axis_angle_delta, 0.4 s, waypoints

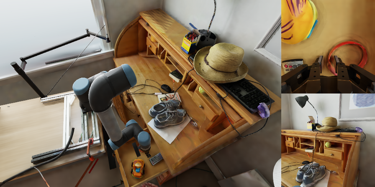R 280 -466 34, 7 0 -100, 0 100 0, 24. Camera 113 -748 1139, 25 58 -78, 92 -40 0

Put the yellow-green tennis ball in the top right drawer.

position: -0.2 0.0 11.2; rotation: -0.36 -0.92 0.17 0.5; gripper: 3.4
